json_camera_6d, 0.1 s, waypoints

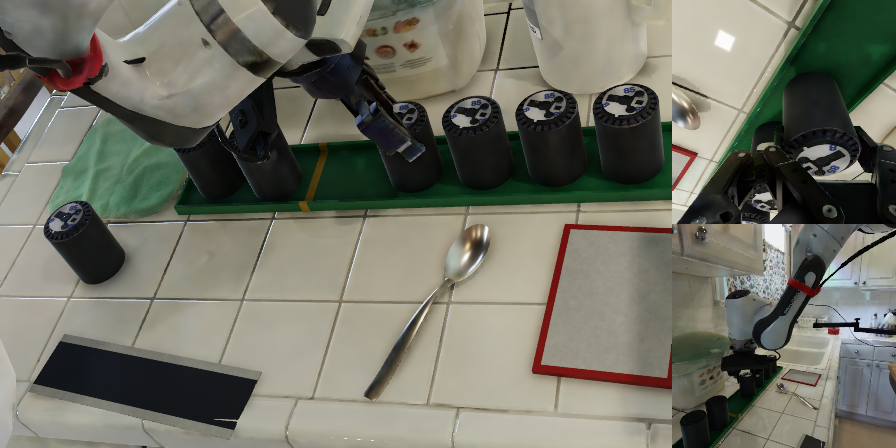R 70 -96 974, 61 46 65, -26 -65 71, 61. Camera 708, -31 -65 -70
{"arm": {"position": [0.070, -0.096, 0.974], "rotation": [-0.752, 0.598, 0.275, -0.259, -0.653, 0.711], "gripper": 0.061}}

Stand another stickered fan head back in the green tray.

{"arm": {"position": [0.069, -0.098, 0.970], "rotation": [-0.753, 0.600, 0.269, -0.257, -0.645, 0.719], "gripper": 0.088}}
